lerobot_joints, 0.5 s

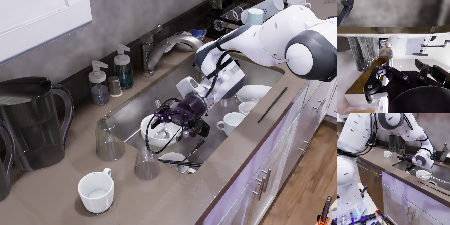R joints -10 32 -1 -108 74 77 -141, 545 169 90, -17 99 0, -99 -17 0, 87. Camera -15 687 768, 56 -54 -62, -69 -72 0
{"j1.pos": -10.5, "j2.pos": 32.2, "j3.pos": -0.6, "j4.pos": -107.8, "j5.pos": 74.0, "j6.pos": 76.8, "j7.pos": -141.5, "grip.pos": 100}

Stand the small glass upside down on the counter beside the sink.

{"done": true}
